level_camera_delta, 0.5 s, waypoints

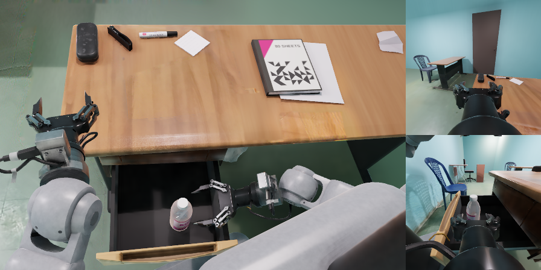R 73 871 275, -88 48 -8, -10 0 100, 88. L -240 570 416, -28 26 92, 96 1 29, 88. Camera 753, 10 86 51, 99 -11 0

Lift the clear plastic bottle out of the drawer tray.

R465516496500500502456
